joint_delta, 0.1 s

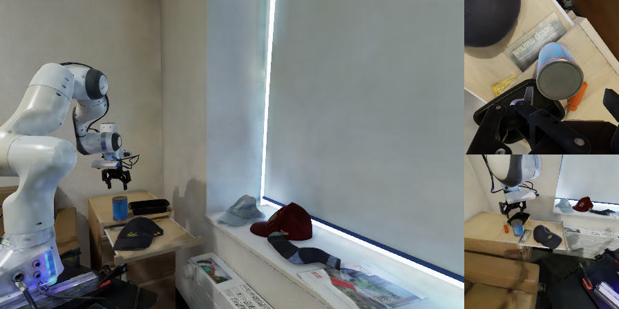R joints 23 32 8 -106 -12 146 22, 590 343 157, 14 4 -99, -26 97 0, 85. Camera -405 -812 516, 89 44 -11, 45 -89 2

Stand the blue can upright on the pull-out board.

R496507502512503487496501
